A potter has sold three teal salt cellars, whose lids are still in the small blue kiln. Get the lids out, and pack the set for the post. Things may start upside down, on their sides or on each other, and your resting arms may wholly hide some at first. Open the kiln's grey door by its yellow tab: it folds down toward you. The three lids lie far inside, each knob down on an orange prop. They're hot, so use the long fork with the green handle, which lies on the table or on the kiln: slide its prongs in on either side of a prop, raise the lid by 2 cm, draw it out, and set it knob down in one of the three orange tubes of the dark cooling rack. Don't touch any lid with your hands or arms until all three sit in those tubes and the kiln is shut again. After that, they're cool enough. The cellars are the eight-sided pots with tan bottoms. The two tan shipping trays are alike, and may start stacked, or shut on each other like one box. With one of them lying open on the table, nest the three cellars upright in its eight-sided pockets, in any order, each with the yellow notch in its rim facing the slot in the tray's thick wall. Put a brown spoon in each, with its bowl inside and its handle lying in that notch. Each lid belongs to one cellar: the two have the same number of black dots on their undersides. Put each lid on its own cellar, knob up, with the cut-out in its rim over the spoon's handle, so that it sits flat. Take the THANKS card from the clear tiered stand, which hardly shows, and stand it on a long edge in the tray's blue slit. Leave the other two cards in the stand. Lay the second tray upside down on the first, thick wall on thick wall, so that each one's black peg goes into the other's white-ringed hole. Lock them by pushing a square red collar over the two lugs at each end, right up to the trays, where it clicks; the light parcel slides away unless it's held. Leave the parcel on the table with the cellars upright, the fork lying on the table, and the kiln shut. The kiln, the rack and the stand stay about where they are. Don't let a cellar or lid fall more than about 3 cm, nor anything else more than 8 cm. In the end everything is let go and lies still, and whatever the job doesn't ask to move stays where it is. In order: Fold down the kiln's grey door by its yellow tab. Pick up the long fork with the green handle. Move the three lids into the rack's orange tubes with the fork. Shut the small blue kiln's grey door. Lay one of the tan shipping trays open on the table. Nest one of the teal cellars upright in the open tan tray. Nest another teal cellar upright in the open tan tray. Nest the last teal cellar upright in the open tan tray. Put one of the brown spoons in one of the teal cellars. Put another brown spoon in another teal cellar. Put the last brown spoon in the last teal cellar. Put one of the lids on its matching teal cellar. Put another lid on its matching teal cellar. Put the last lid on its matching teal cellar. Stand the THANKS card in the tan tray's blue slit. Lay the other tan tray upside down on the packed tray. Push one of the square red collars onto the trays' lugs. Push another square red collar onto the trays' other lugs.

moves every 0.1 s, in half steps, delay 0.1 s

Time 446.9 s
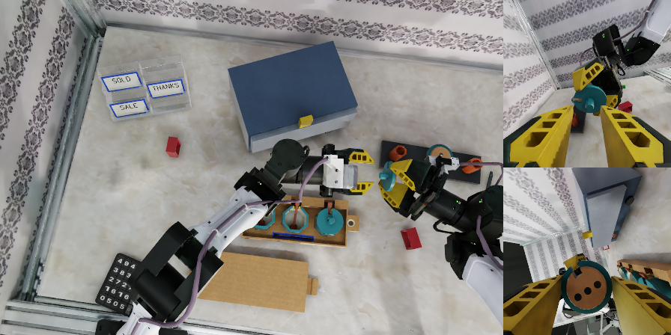C576 R567690294417510556491595470059 L562686293600504493493523403033

L535528496499510498500
L529528495500508500500
L530528496500508500500
L532530495500508500500
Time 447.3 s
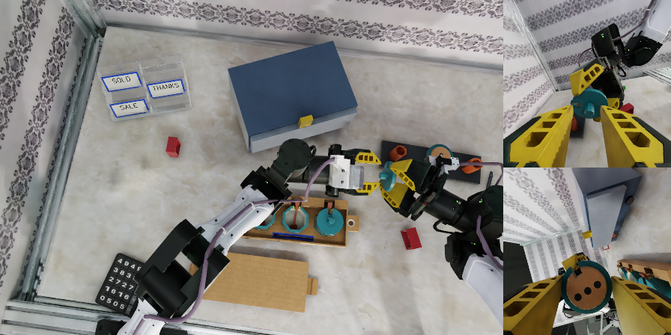C576 R567690294417510556491595470059 L564685293600503492491524403033

L532530495500508500500
L525534496498508501500
L520534497498506501500
L516532498498506501500
